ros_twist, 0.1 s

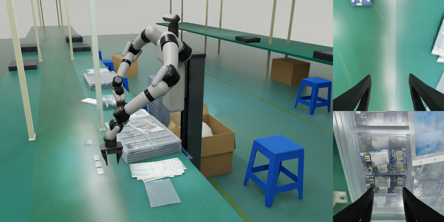R 316 -191 105, 0 0 -100, -11 99 0, 38. L 469 348 106, 0 1 -100, -100 0 0, 49. Base. Camera 649 1680 853, -31 -89 -34, -95 33 0

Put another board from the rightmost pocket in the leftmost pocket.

right_twist: {linear: {x: -0.004, y: -0.003, z: -0.051}, angular: {x: -0.02, y: 0.04, z: -0.02}}
right_gripper: {position: 0.038}
left_twist: {linear: {x: 0.000, y: 0.000, z: 0.000}, angular: {x: 0.00, y: 0.00, z: 0.00}}
left_gripper: {position: 0.050}
cmd_vel: {linear: {x: 0.000, y: 0.000}, angular: {z: 0.00}}
